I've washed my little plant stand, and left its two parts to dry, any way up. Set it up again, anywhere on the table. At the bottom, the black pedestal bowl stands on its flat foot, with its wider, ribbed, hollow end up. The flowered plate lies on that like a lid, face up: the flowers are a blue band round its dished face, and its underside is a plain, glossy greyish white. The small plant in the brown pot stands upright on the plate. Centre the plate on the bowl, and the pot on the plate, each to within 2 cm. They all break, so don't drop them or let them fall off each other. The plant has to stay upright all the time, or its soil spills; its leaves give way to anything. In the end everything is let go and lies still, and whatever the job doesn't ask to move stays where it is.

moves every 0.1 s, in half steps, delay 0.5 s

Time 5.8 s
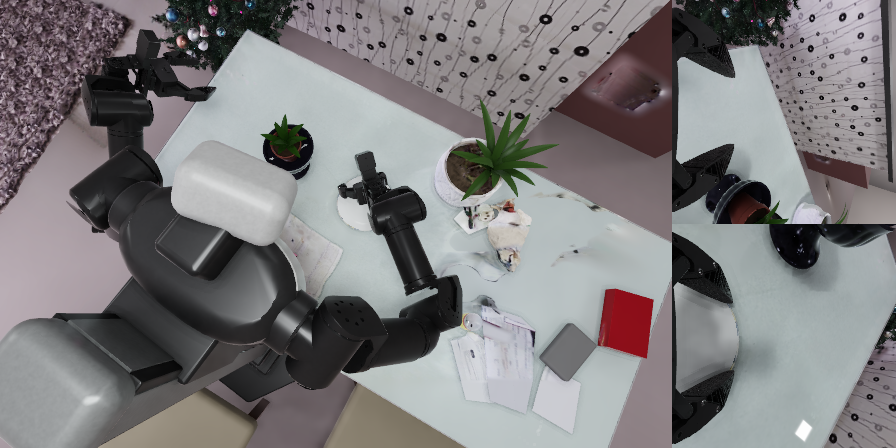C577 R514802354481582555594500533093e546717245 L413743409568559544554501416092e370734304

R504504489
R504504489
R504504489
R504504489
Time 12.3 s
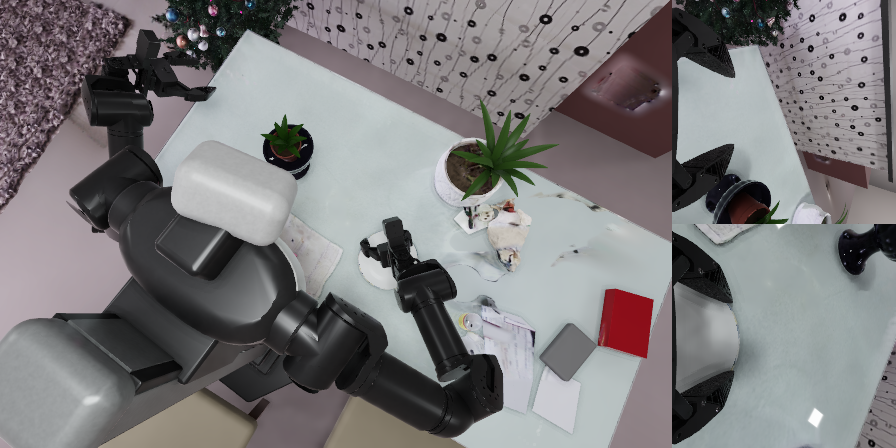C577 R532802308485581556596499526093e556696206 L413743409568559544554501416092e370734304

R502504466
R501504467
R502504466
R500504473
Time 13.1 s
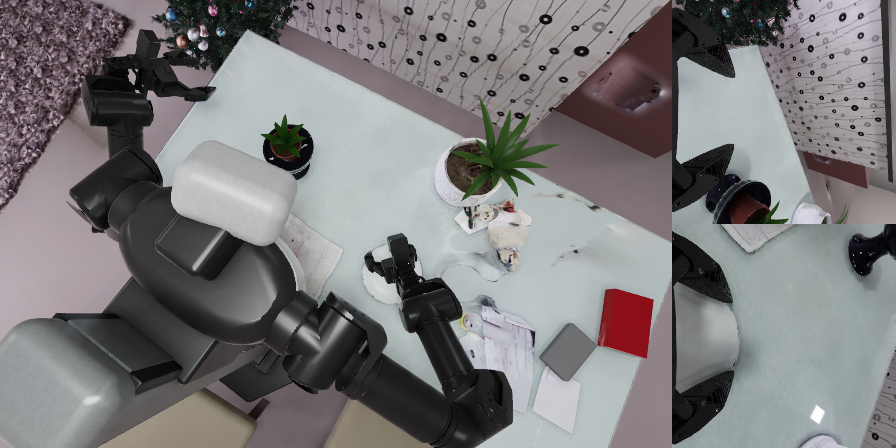C577 R535802297486581557597499525093e556689200 L413743409568559544554501416092e370734304

R503504468
R503504473
R504504475
R505504469
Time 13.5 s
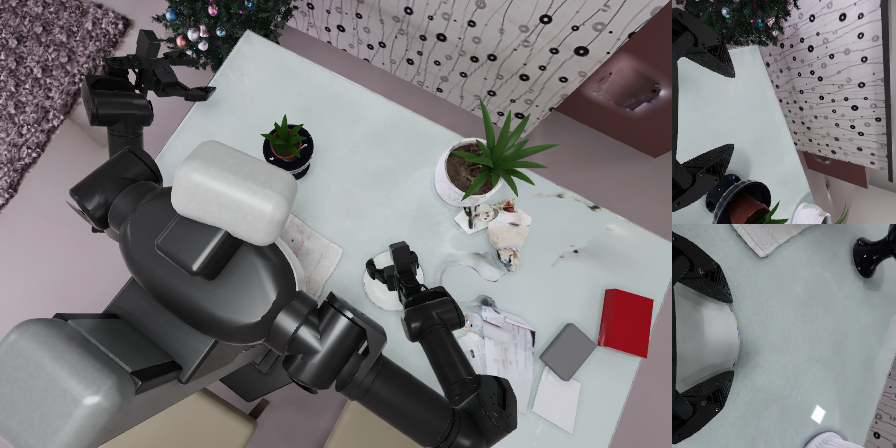C577 R536802292486581557597499525093e557685198 L413743409568559544554501416092e370734304

R505504466
R505504466
R505506466497502500500
R503504473
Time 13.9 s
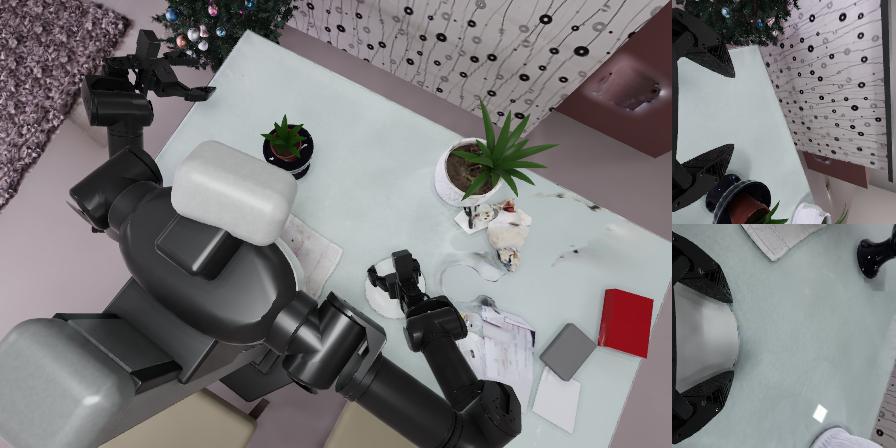C577 R537802288486581557597500524093e557682197 L413743409568559544554501416092e370734304

R502504472
R502504469
R503504468
R504504465
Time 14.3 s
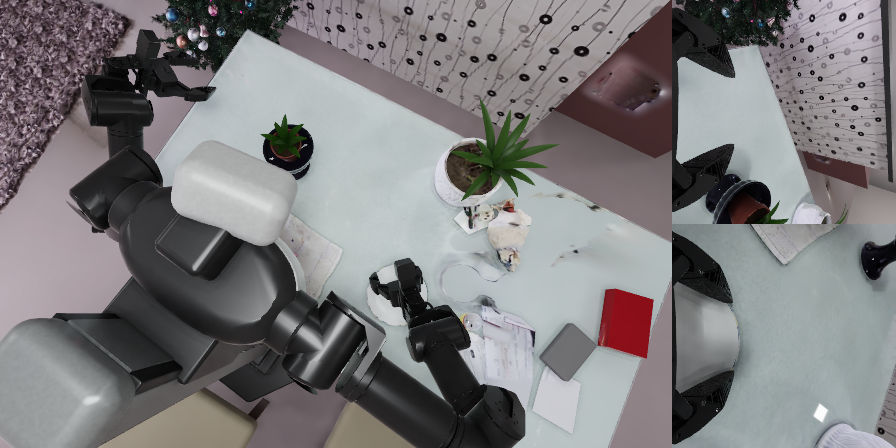C577 R539802282486581557597500524093e557679195 L413743409568559544554501416092e370734304

R504504465500502500500
R502504472
R502504472
R505504469
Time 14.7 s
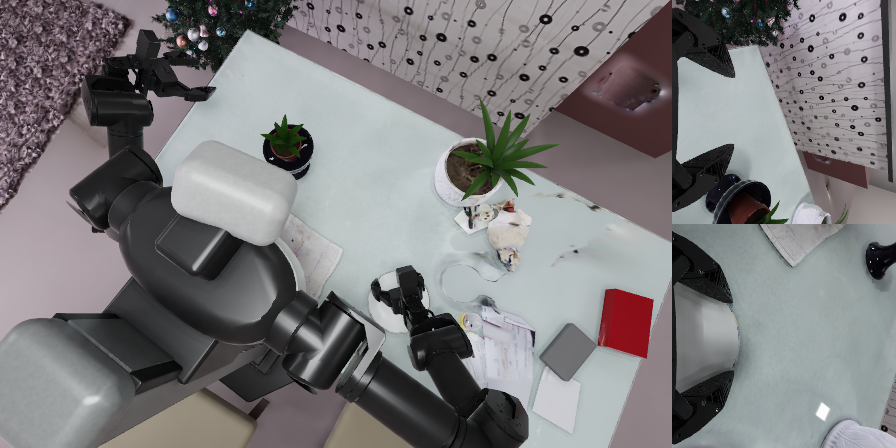C577 R540802277487582556597500523093e557675194 L413743409568559544554501416092e370734304

R505504466
R504504465
R504506465497502500500
R502504472
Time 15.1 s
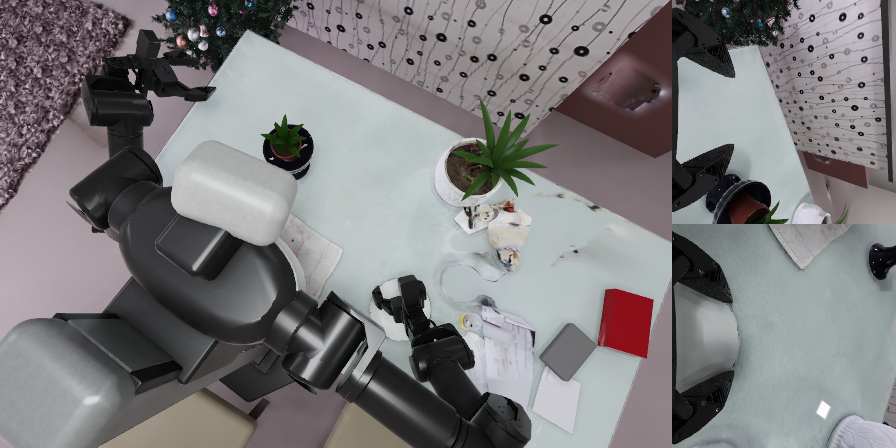C577 R541802271488581557598499522093e557673194 L413743409568559544554501416092e370734304

R502504472
R503504468
R504504465
R504504465
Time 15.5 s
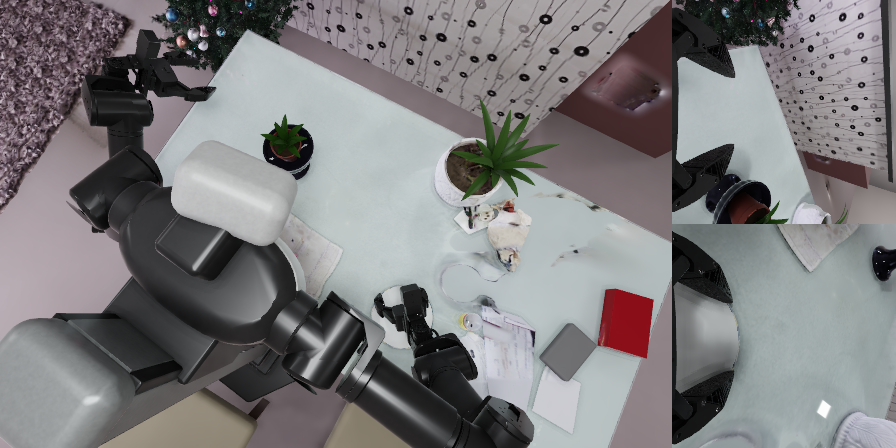C577 R542802266488581557598499522093e557671193 L413743409568559544554501416092e370734304

R504504465
R502506472498502501500
R500506470
R502504466
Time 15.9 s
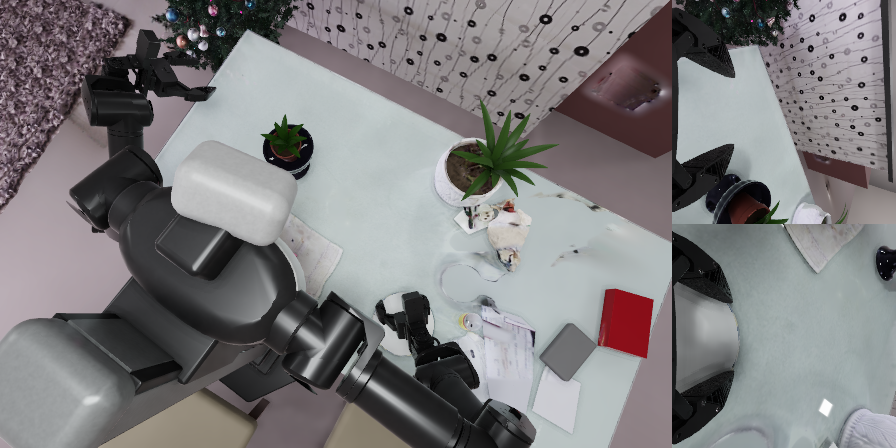C577 R543802261488581557598499521093e557669193 L413743409568559544554501416092e370734304

R504504462
R502506463
R501506465
R500504470
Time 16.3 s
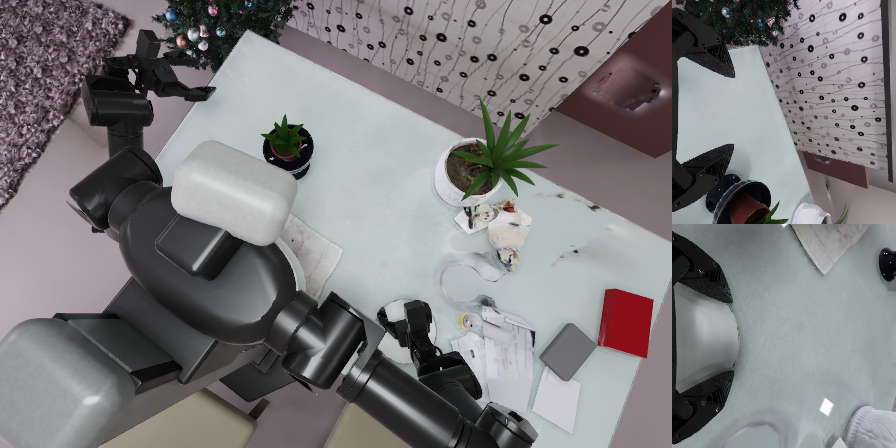C577 R545802256489581557598499520093e557668193 L413743409568559544554501416092e370734304

R501504467497502500500
R502504466
R501504465
R501504465
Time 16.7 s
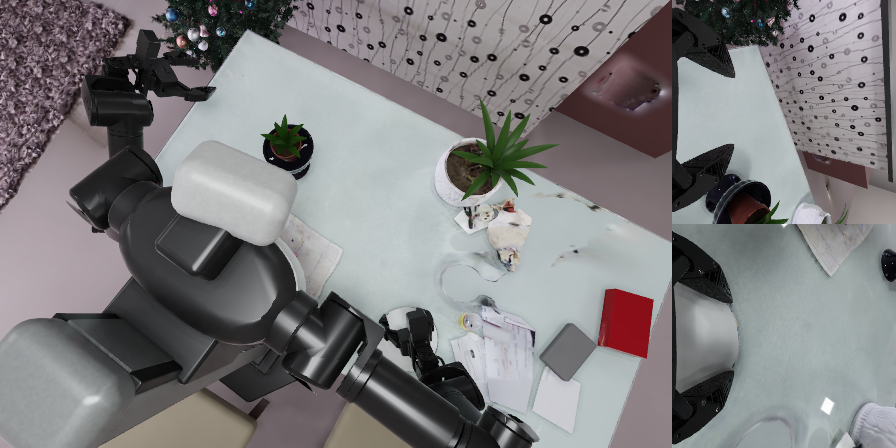C577 R546802250489581557598500520093e557667192 L413743409568559544554501416092e370734304

R501504465
R500504470
R500506470498502501500
R501504467
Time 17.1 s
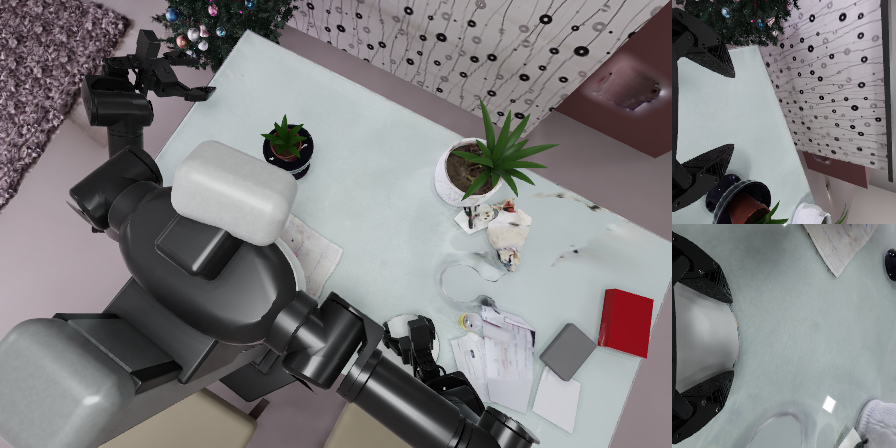C577 R546802245490582557598499519093e556667192 L413743409568559544554501416092e370734304

R499504466
R501504467
R499504469
R497506476
